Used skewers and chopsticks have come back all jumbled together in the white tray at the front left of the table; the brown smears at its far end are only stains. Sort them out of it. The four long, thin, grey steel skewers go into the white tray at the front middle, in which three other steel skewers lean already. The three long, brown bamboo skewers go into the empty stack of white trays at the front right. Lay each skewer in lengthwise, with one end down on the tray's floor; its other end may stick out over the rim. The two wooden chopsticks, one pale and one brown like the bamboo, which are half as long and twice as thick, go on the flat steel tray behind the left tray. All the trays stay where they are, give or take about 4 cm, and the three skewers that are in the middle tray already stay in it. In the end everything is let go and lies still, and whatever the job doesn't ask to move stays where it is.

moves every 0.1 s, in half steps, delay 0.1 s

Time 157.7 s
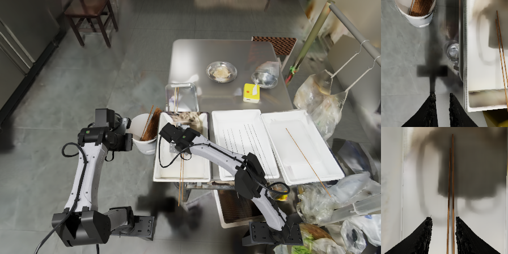C557 R486718362494590543600508498028 L435688350516590540599485493018

R506562497489500488500
R506552497491500491500
R505538497495500495500
R502526498496500497500
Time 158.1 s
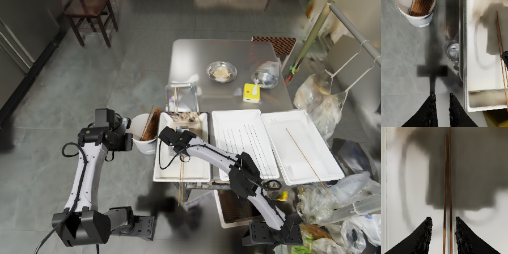C557 R487726361498592540600503497028 L435688350516590540599485493018

R505526497494500497500
R506528497495500495500
R505530495495500495500
R505528495495498495500
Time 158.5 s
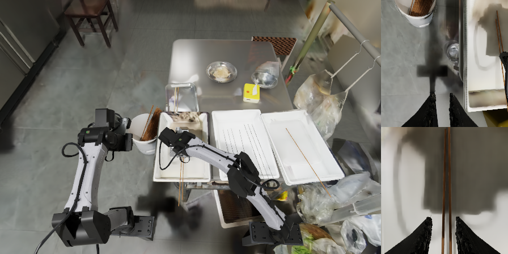C557 R487728361500592538600501497028 L435688350516590540599485493018

R505522497
R504524499
R505526497494500497500
R505528495495500495500
